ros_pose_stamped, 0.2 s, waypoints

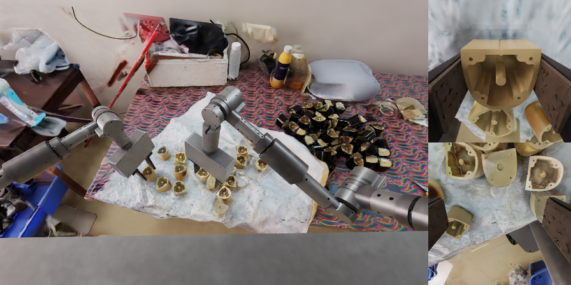R 399 12 130, 0 6 -100, -63 -78 -5, 78. L 463 246 46, -10 -19 -98, 87 -49 1, 46. Base. Camera 87 -3 758, 59 -1 -81, -2 -100 0
right_pose: {position: {x: 0.3988, y: 0.0123, z: 0.1304}, orientation: {x: -0.943, y: 0.332, z: 0.012, w: 0.029}}
right_gripper: {position: 0.0780}
left_pose: {position: {x: 0.4626, y: 0.2464, z: 0.0464}, orientation: {x: 0.859, y: 0.501, z: -0.090, w: 0.058}}
left_gripper: {position: 0.0461}
base: {forward: 0.0000, left: 0.0000, turn_left: 0.000}

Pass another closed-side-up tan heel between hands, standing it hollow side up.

right_pose: {position: {x: 0.3980, y: 0.0127, z: 0.1249}, orientation: {x: -0.938, y: 0.347, z: 0.005, w: 0.007}}
left_pose: {position: {x: 0.4625, y: 0.2464, z: 0.0405}, orientation: {x: 0.858, y: 0.501, z: -0.095, w: 0.061}}
left_gripper: {position: 0.0004}
